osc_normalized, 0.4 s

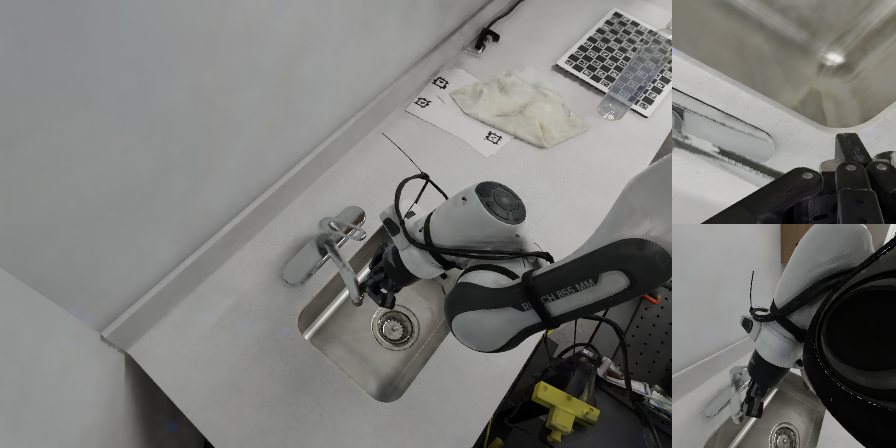R 601 312 131, 36 26 -90, -58 82 0, 0. Camera 448 597 892, 32 -40 -86, -77 -64 1

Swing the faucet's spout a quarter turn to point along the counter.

[0.197, 0.240, 0.001, 0.000, 0.000, 0.000, 0.99]
